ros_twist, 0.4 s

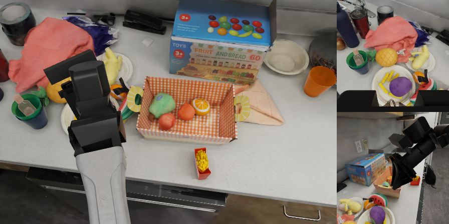R 472 226 204, 63 54 -56, 65 -76 0, 15. Camera 156 -1 769, 50 6 -86, 13 -99 0

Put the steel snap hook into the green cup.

twist: {linear: {x: -0.021, y: 0.099, z: -0.016}, angular: {x: 0.06, y: -0.08, z: 0.21}}
gripper: {position: 0.000}
